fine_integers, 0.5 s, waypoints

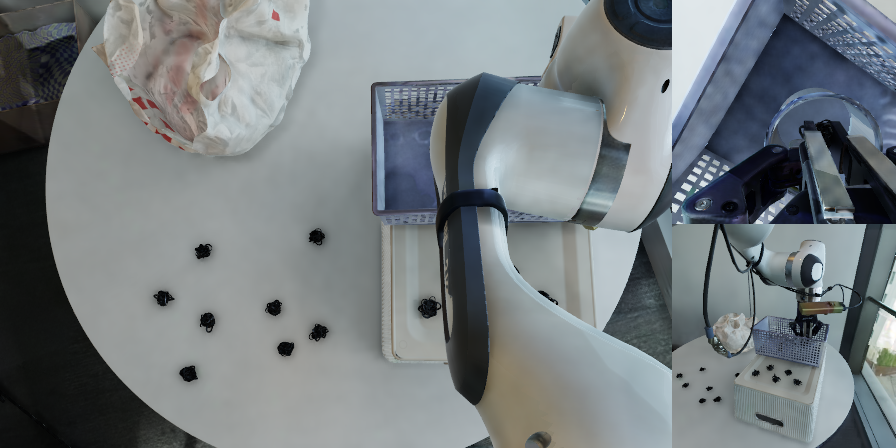R 655 -212 222, -2 -2 -100, -52 86 -1, 16. Camera 447 -10 933, 19 6 -98, -2 -100 -7
65478,-21202,22209,8353,-30018,277,1561

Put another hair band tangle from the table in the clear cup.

66192,-21067,21272,8735,-30129,-32,2562
